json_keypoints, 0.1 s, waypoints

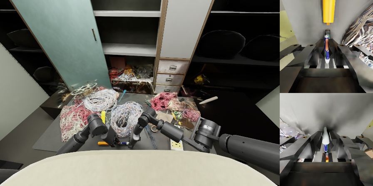R 385 76 23, 1 28 -96, -100 2 0, 17. L 383 169 31, -1 -22 -98, 100 -1 -1, 9. Base. Camera 115 -1 800, 73 0 -68, 0 -100 0
{"right": {"points": [384.3, 42.0, 137.7, 404.1, 75.3, 22.6, 366.8, 76.1, 22.5]}, "left": {"points": [384.5, 194.5, 147.8, 397.9, 168.5, 30.5, 368.7, 168.7, 30.7]}, "base": [0.0, 0.0, 0.000]}

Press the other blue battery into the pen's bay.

{"right": {"points": [385.7, 37.8, 135.2, 396.8, 71.6, 20.2, 376.8, 71.9, 20.1]}, "left": {"points": [384.5, 173.1, 149.3, 396.9, 165.0, 29.5, 371.7, 165.2, 29.5]}}
